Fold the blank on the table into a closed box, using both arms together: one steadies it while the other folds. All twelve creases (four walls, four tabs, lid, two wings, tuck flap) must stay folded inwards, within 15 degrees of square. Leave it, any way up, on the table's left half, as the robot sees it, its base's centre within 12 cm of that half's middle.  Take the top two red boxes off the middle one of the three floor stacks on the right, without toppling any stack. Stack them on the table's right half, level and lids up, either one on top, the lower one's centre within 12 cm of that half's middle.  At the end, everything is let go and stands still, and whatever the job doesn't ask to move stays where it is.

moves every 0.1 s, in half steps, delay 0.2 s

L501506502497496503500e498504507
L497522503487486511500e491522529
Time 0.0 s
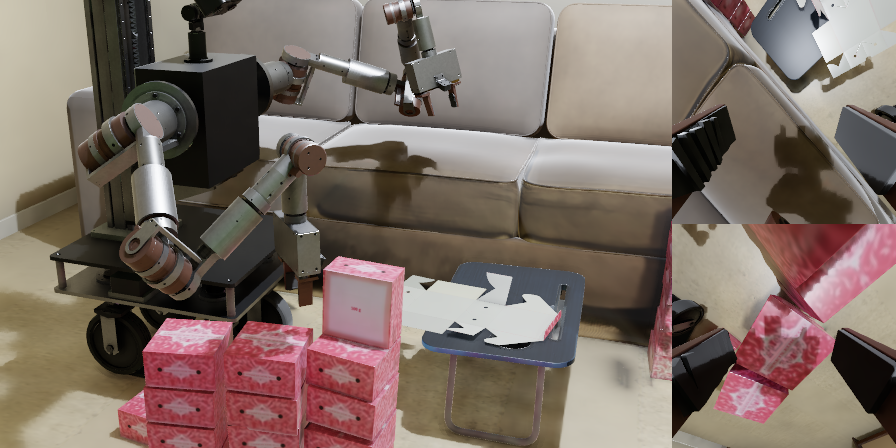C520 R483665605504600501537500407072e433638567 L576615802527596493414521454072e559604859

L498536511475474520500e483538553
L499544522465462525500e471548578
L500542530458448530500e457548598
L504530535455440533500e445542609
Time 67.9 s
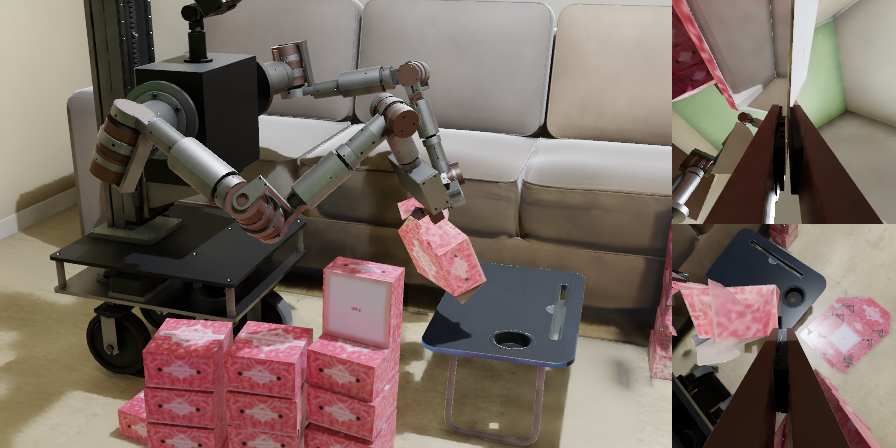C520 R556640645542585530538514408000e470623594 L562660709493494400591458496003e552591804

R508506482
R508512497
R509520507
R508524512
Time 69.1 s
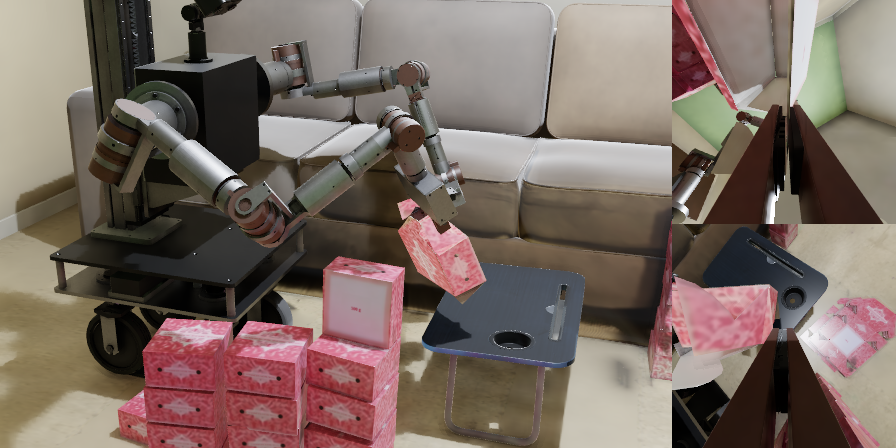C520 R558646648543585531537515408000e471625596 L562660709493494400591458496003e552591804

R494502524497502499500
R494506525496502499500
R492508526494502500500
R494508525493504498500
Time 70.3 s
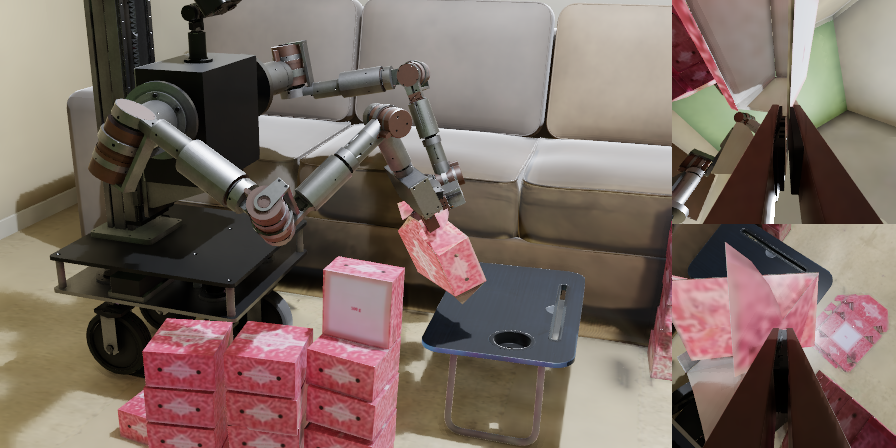C520 R555652662546587517530502405000e474628605 L562660709493494400591458496003e552591804

R500512517493504498500
R503516514
R505522513497502499500
R505522513496502499500
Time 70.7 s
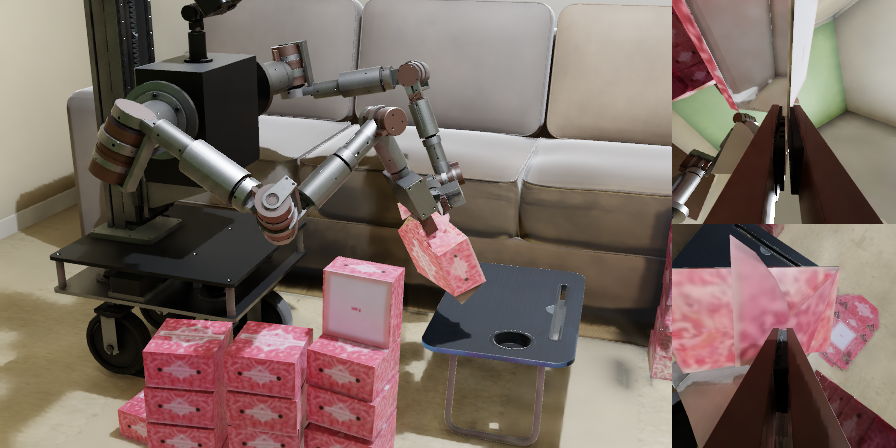C520 R555655666548587512528497404000e475629609 L562660709493494400591458496003e552591804

R503512508
R501504502
R494492496503498501500e497506497
R488482490506496500500
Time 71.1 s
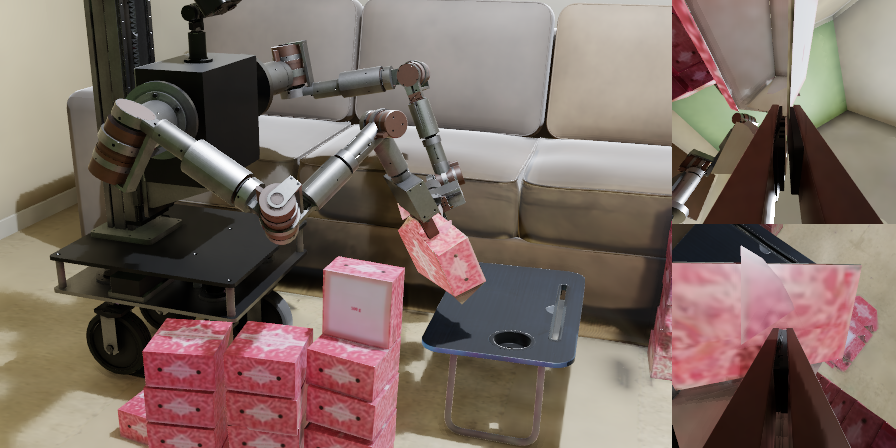C520 R556657668549587510528495404000e475630610 L562660709493494400591458496003e552591804

R489480487507498502500
R488480485505498502500
R489478487507496502500
R488480485507496502500
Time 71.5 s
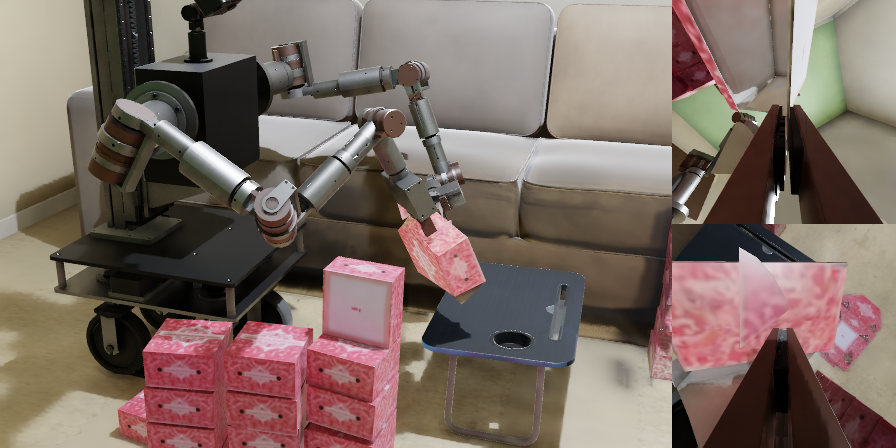C520 R553654666547587514530499404000e474630608 L562660709493494400591458496003e552591804

R490480484505498502500
R491480486505498502500
R487480488505496502500
R483484487504496501500
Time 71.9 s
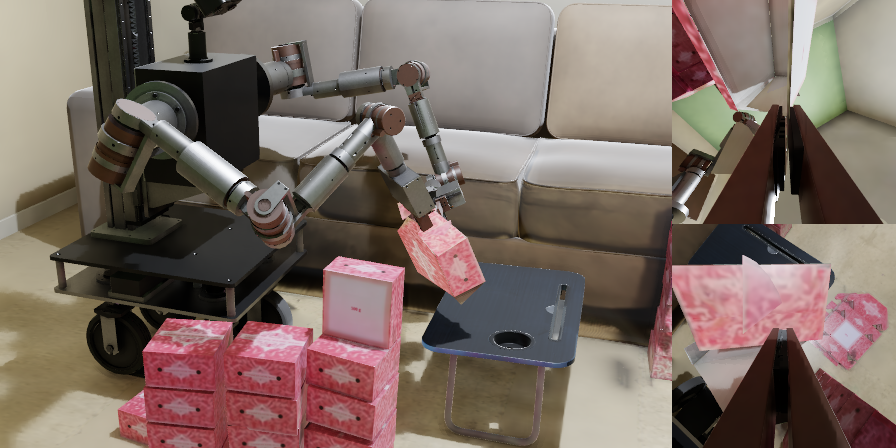C520 R551650663545587519532504405000e473629604 L562660709493494400591458496003e552591804

R481484488504498501500
R480486486505498502500
R483484487505498502500
R483484487505498502500
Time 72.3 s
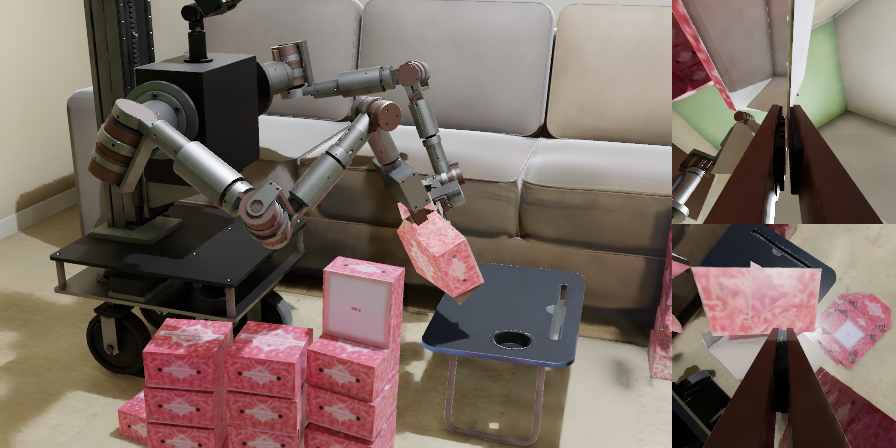C520 R547645660544586524535508407000e472628600 L562660709493494400591458496003e552591804

R483484487504498501500
R483486489504498501500
R481498490
R480508490
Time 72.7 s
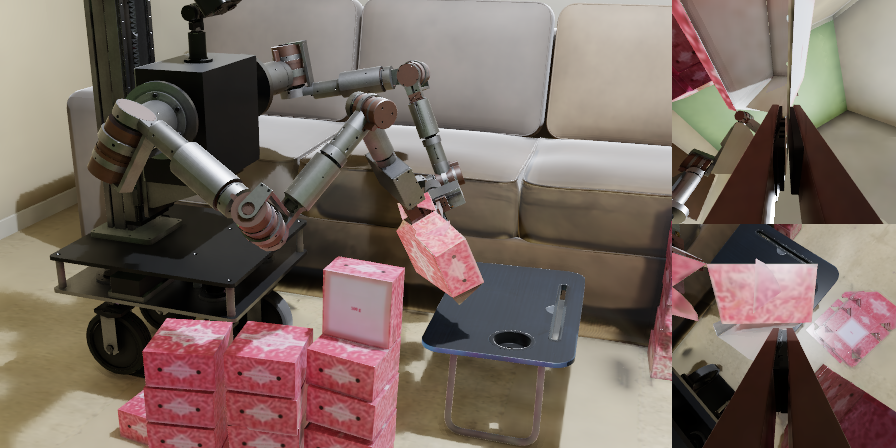C520 R543642658543586528536512408000e469628597 L562660709493494400591458496003e552591804

R476514492503498501500
R476514492
R478514491
R478514491
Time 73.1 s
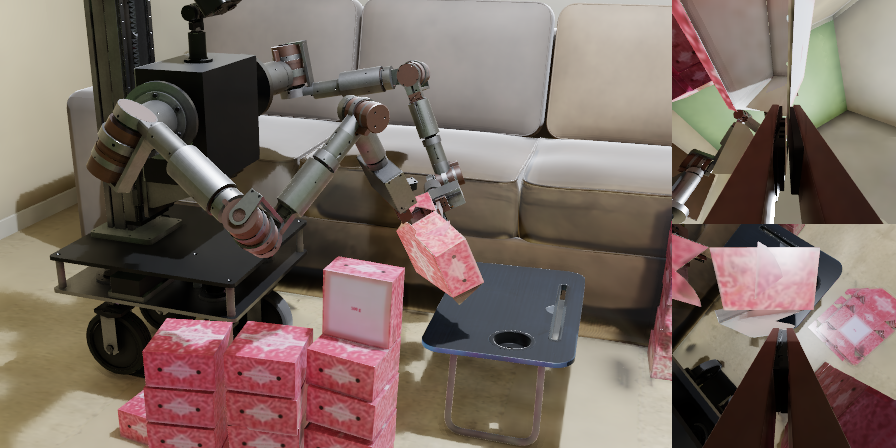C520 R538644656542586529537513408000e466630593 L562660709493494400591458496003e552591804

R485508495503500501500
R498514501
R503524503
R502528506
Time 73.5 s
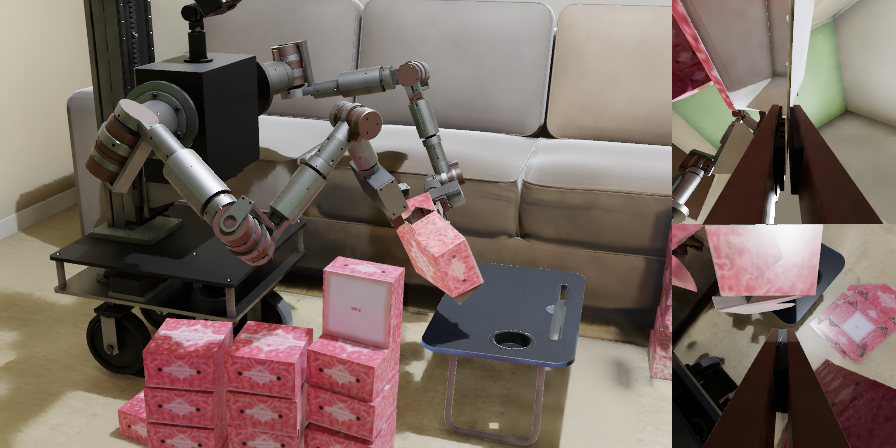C520 R535647655542586531537515408000e464633591 L562660709493494400591458496003e552591804

R502528506
R502526506
R511510507
R522496507
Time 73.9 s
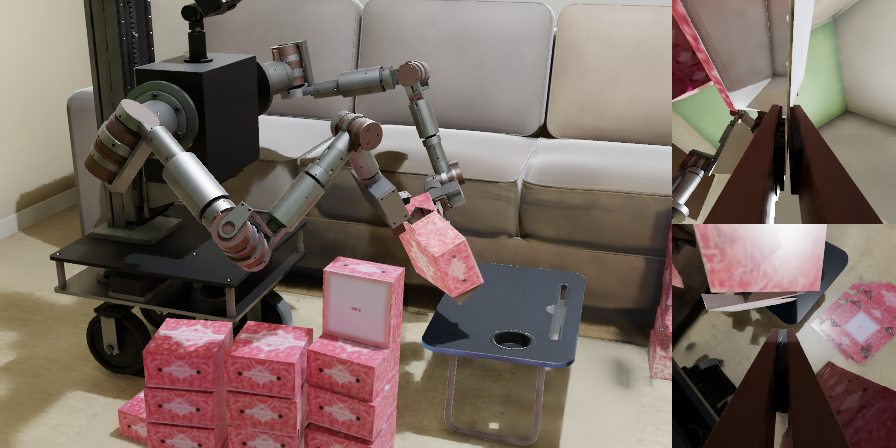C520 R536652656542585531537515408000e463635592 L562660709493494400591458496003e552591804

R524492508
R525488510
R523490511499500503500
R518492508
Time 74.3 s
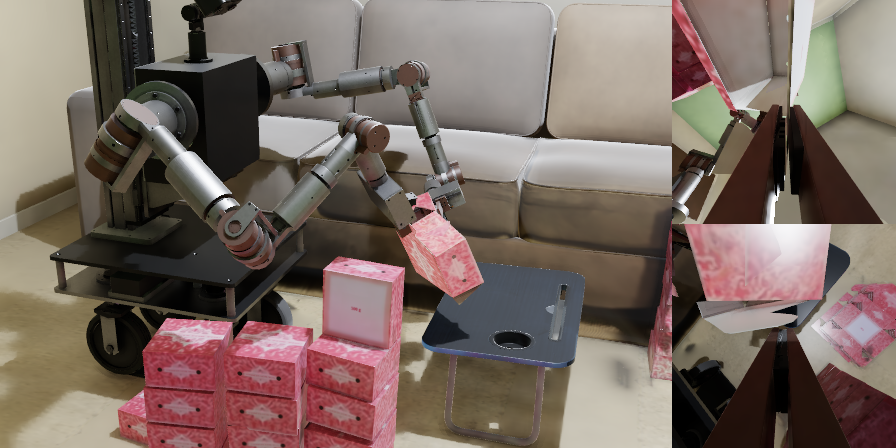C520 R540651658541586531537515408000e465634595 L562660709493494400591458496003e552591804

R520494510499498503500
R523498511498498505500
R524496513498500507500
R526496512496500508500
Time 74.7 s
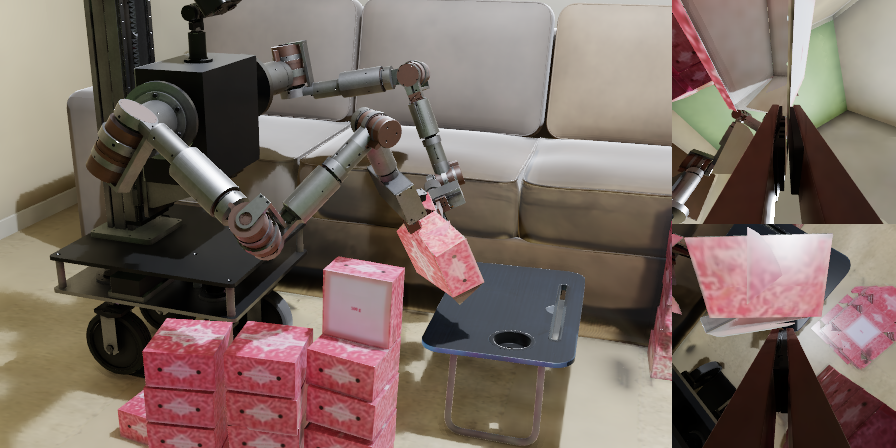C520 R545650660539587530537515408000e469631599 L562660709493494400591458496003e552591804

R526496512496498506500
R524496513498498505500
R515498507
R513504508498498505500
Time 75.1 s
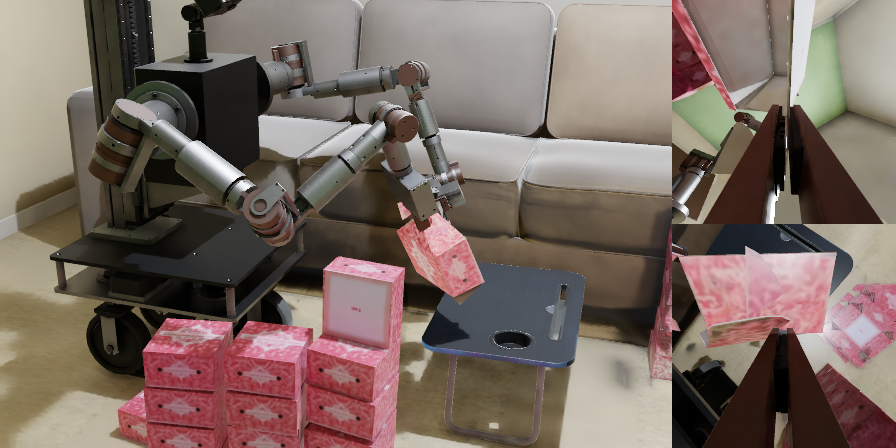C520 R551650662534590528537515408000e474627605 L562660709493494400591458496003e552591804

R519510510497498510500
R521510512496500512500
R521510512495498510500
R522508513496498508500
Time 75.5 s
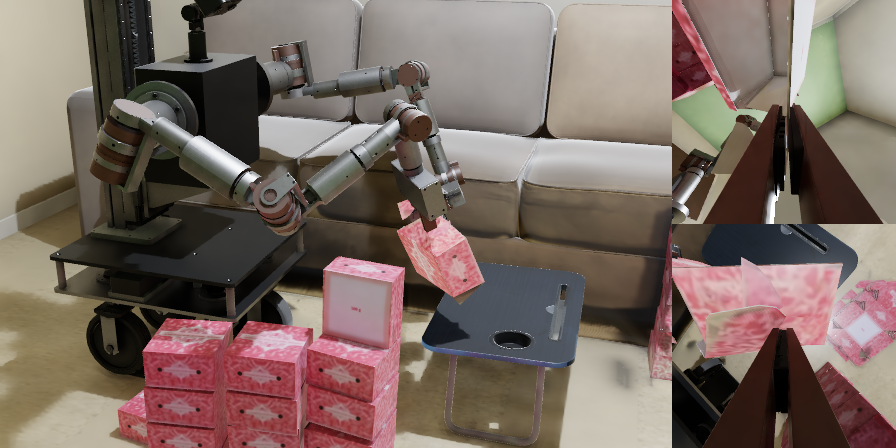C520 R554652664528592526537515408000e478623610 L562660709493494400591458496003e552591804

R512504509
R510508509499500503500
R514518510498500505500
R512516509
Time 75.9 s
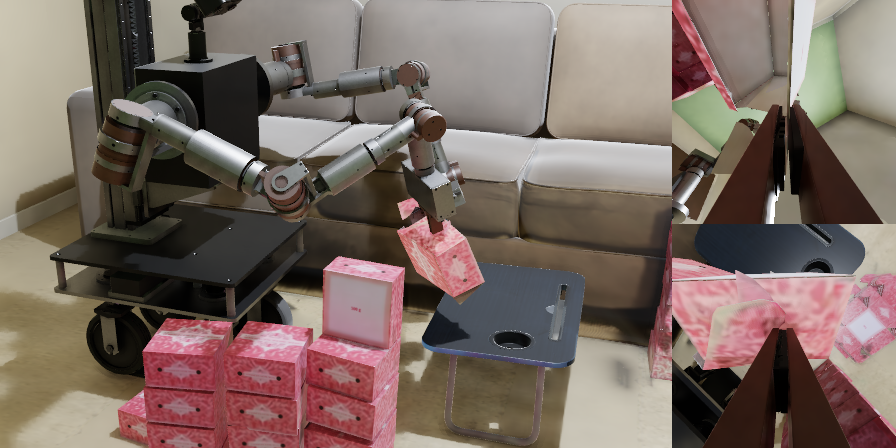C520 R558654665524594524537515408000e481620616 L562660709493494400591458496003e552591804

R506506504
hold
R493490498501500497500
R487482494
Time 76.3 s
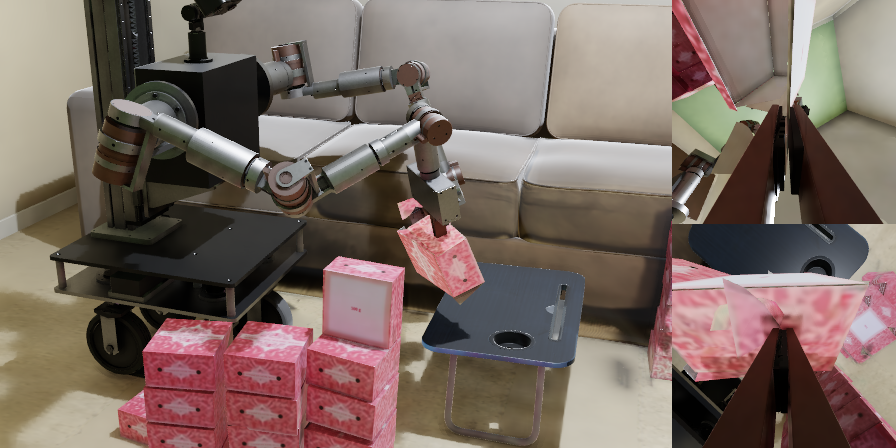C520 R559656667522595524537515408000e481619617 L562660709493494400591458496003e552591804

R488480490501500497500
R488478490502500495500
R486478490502502495500
R488484491
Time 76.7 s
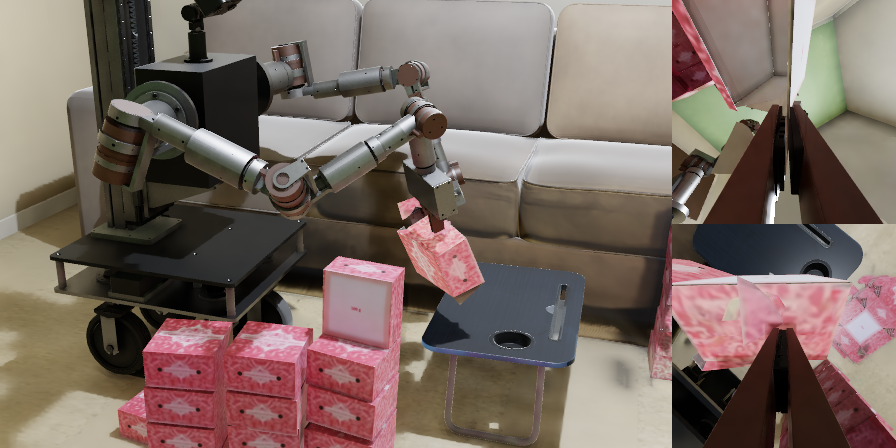C520 R557652665525594524538514408000e480619615 L562660709493494400591458496003e552591804

R491484493501500497500
R488480491502500495500
R488480491502500495500
R488482491501500496500
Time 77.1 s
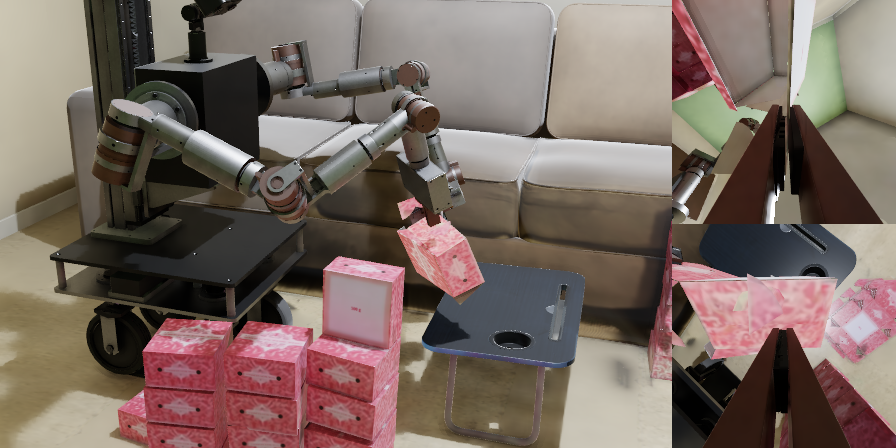C520 R554647663528593525538514408000e479620611 L562660709493494400591458496003e552591804

R491482493501502497500
R491484493501502497500
R494488494
R494488496
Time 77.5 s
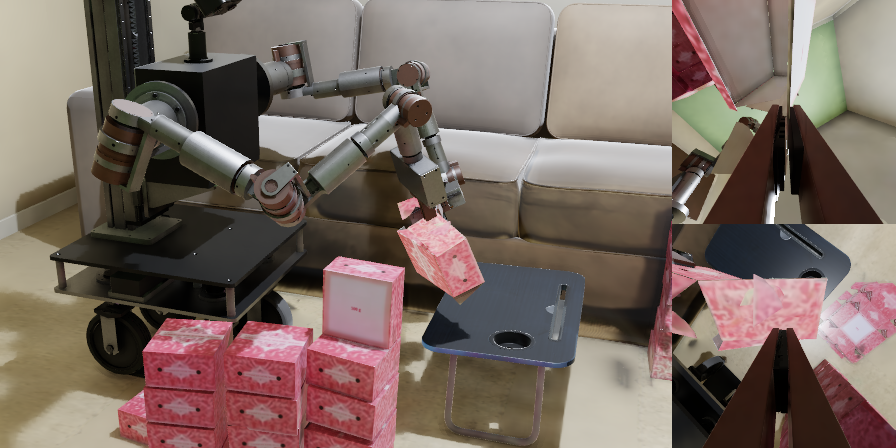C520 R552643662531591526537514408000e478620608 L562660709493494400591458496003e552591804

R495488498
R497488497
R497488497502500499500
R497490497
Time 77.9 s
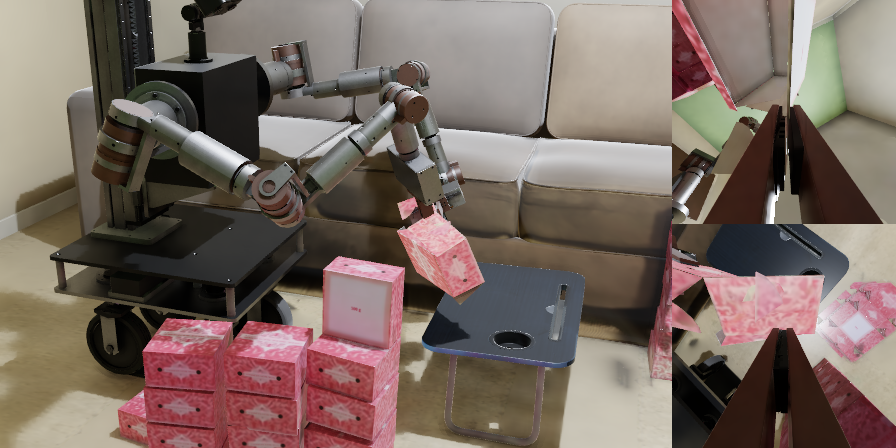C520 R551642661530592526537514408000e478620607 L562660709493494400591458496003e552591804

R497492497
R497492497
R497492497
R497492499
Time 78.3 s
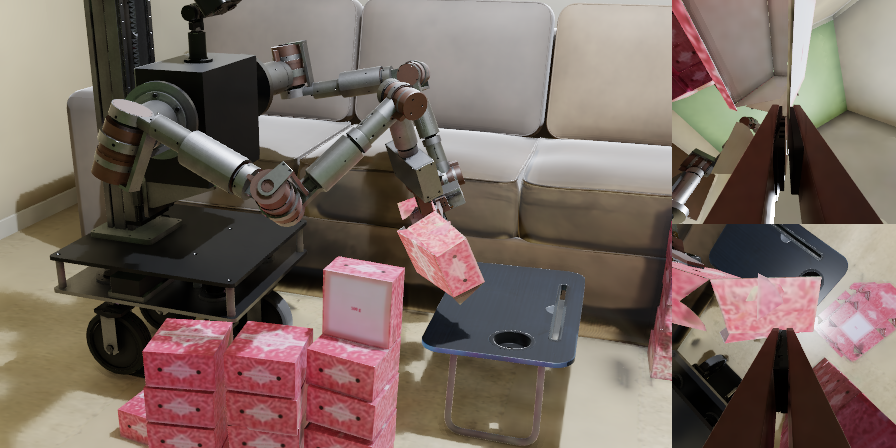C520 R550640660531591527537514408000e478619606 L562660709493494400591458496003e552591804

R497494499
R499496498
R499496498
R497496499
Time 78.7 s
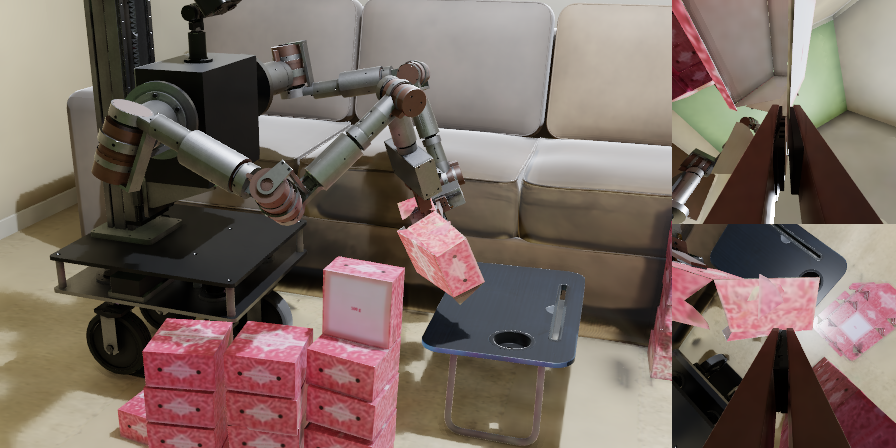C520 R550639660531591527537514408000e478618606 L562660709493494400591458496003e552591804

R497494499
R499494498
R499496498
R497496499
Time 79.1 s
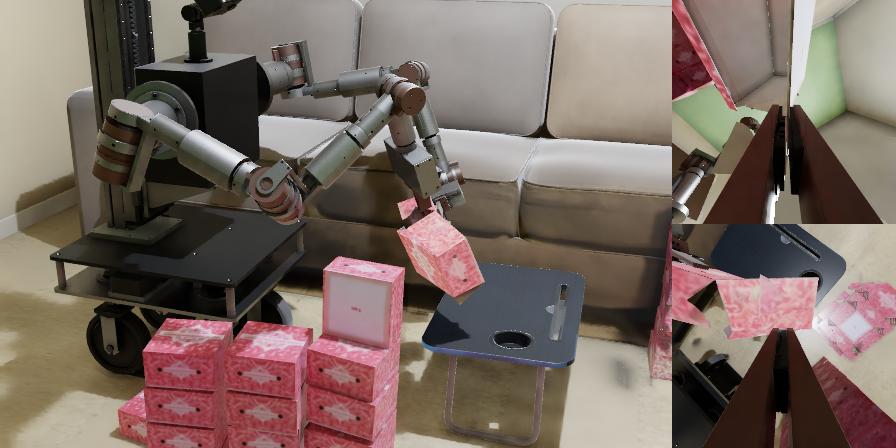C520 R549638660531591527537514408000e478618606 L562660709493494400591458496003e552591804

R498496501
R500496500
R499494498
R497494499499500498500
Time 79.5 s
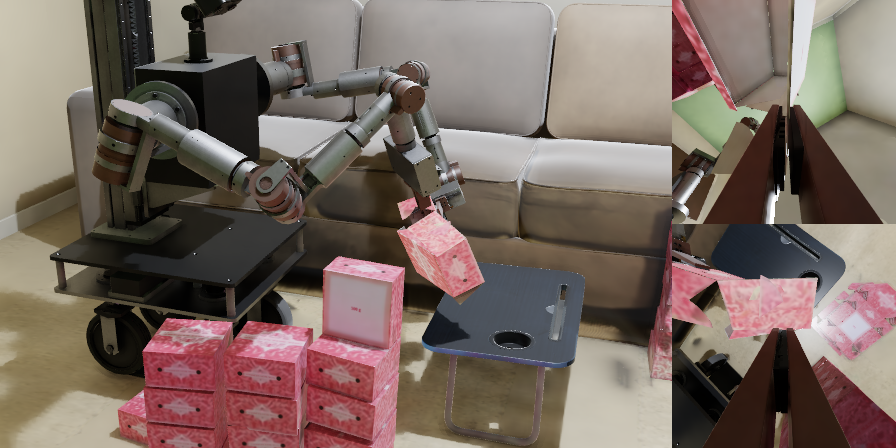C520 R549637659531591527537514408000e478617605 L562660709493494400591458496003e552591804

hold
hold
hold
hold
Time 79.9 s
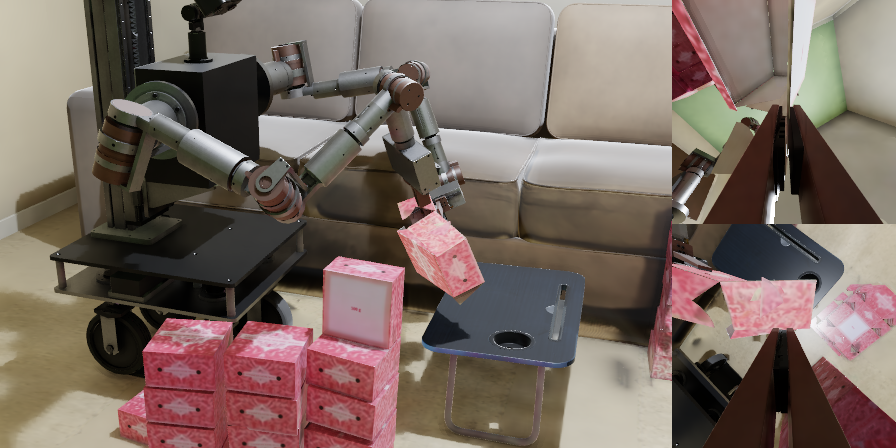C520 R549636659532591527537514408000e478617605 L562660709493494400591458496003e552591804

hold
R494506508499498498500
R489512517499496496500
R485514518499494496500
R485514518
R486514520499496498500
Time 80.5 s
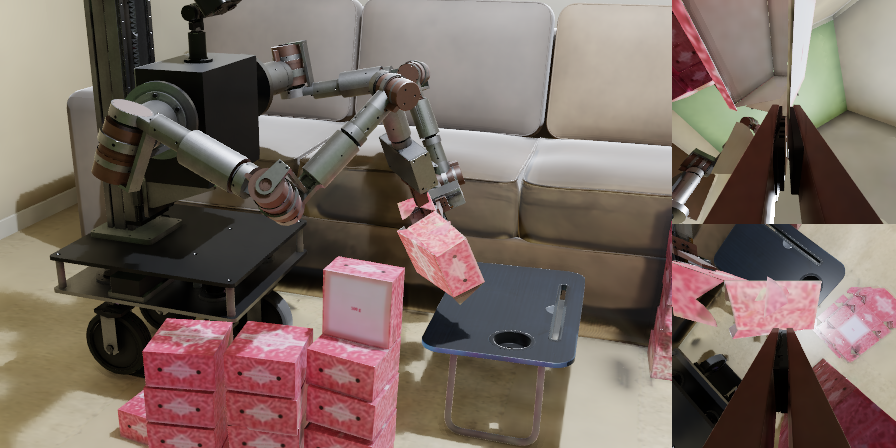C520 R547637662533590527540512409000e477619605 L562660709493494400591458496003e552591804

R486516520499494496500
R486516520499494496500
R486514520499496496500
R485514518499496496500
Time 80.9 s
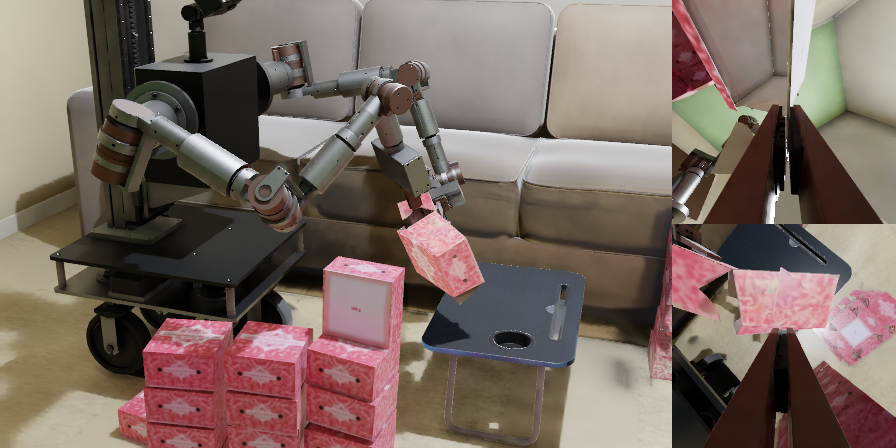C520 R544640666535590528543511411000e476622605 L562660709493494400591458496003e552591804

R486516520499494496500
R488514519499494498500
R486514520499496498500
R486514520499496496500
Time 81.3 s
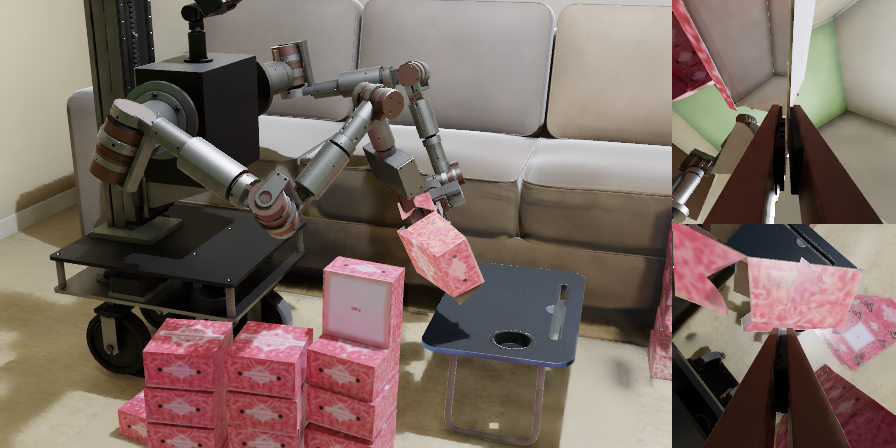C520 R541643670536589528547509412000e475626606 L562660709493494400591458496003e552591804

R486516520499494496500
R485516518499494496500
R485514518499496496500
R486514520499496496500
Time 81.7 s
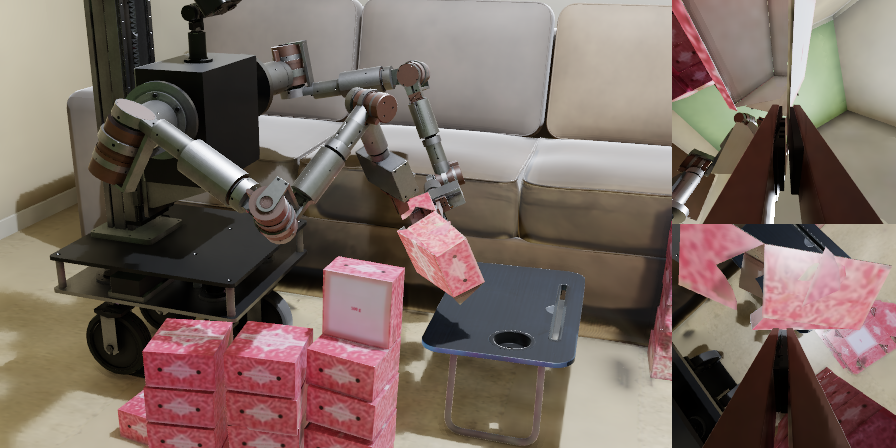C520 R538646674537588529551507414000e474628606 L562660709493494400591458496003e552591804

R486514520499494496500
R486514520
R488514519499496498500
R486514520499494496500
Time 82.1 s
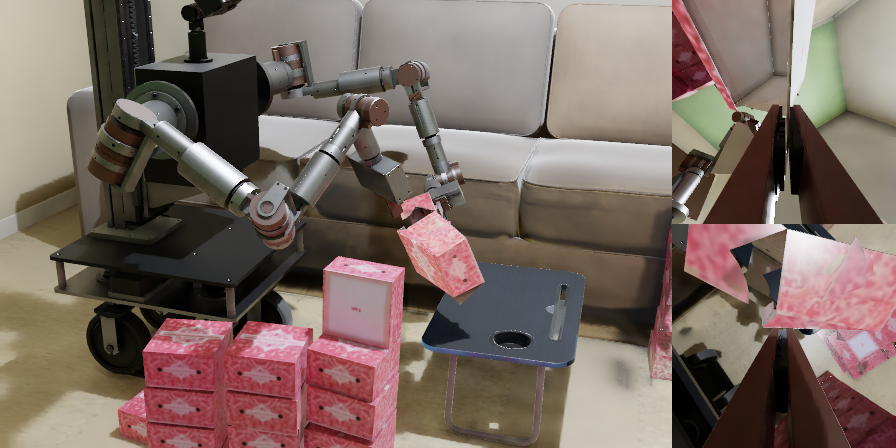C520 R535649679538587529553505416000e473631607 L562660709493494400591458496003e552591804

R486516520497494497500
R486516520499494496500
R486514520499496496500
R493518515499496498500
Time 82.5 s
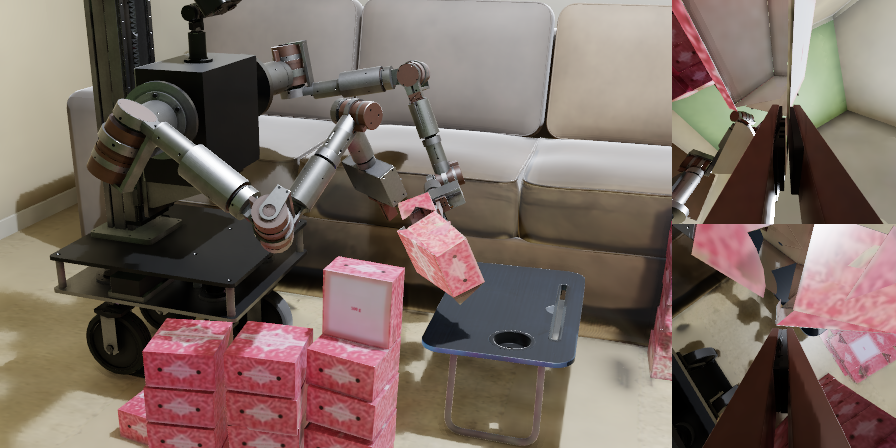C520 R532652683540587530557502418000e473634608 L562660709493494400591458496003e552591804

R499522515
R499524515499498498500
R499524515
R499524515497496499500
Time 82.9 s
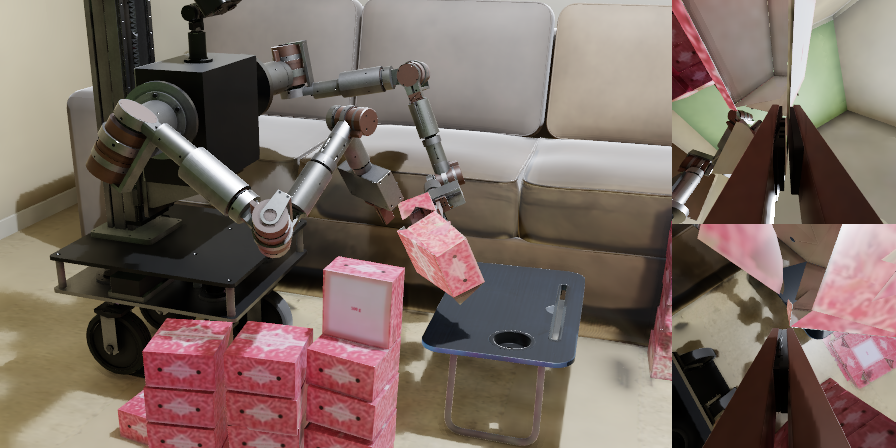C520 R532656686541586531559501419000e472636610 L562660709493494400591458496003e552591804

R499514509
R506514504
R512520504
R512524504
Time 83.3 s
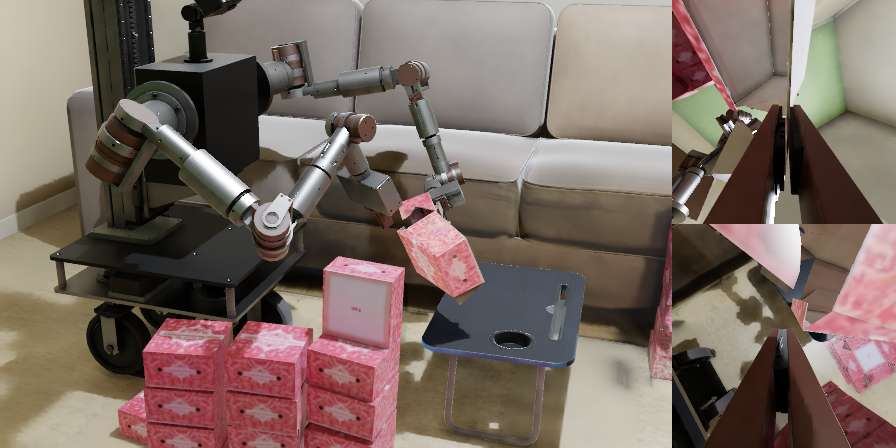C520 R532660689541586531560500420000e471639611 L562660709493494400591458496003e552591804

R510522505
R510512499
R513504493
R513498495
